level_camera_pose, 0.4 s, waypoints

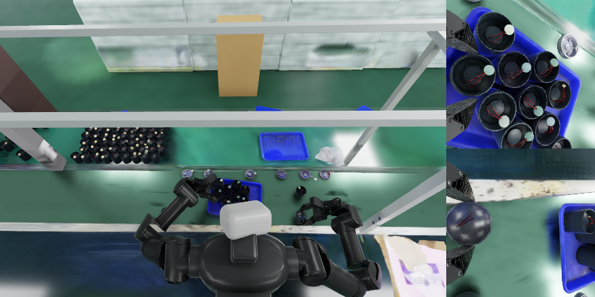R 416 1365 460, -55 83 11, 19 0 98, 63. L -72 1361 602, 53 83 17, 32 -1 -95, 68. Camera 1420, -2 82 57, 100 3 0
R604841365445583511519500598063 L482840400553583517532499405068

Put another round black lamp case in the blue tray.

R602831366445583510518500598022 L473829397553583517532500405067
